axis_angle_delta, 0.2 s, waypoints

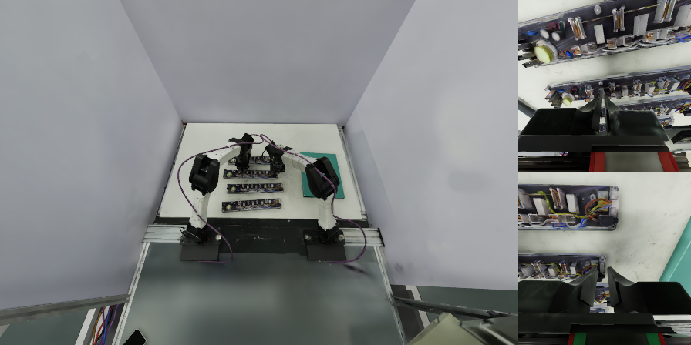R 376 -87 38, 39 -2 -92, -1 -100 2, 17. L 378 109 46, 18 -2 -98, -16 -99 -1, 4. Camera -175 7 967, 50 1 -86, 0 -100 -1

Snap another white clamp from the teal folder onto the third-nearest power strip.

right position: 0.8 -0.5 4.6; rotation: -0.14 -0.94 -0.30 0.6; gripper: 1.8
left position: 0.2 0.0 1.8; rotation: 0.60 0.80 0.02 1.4; gripper: 0.4
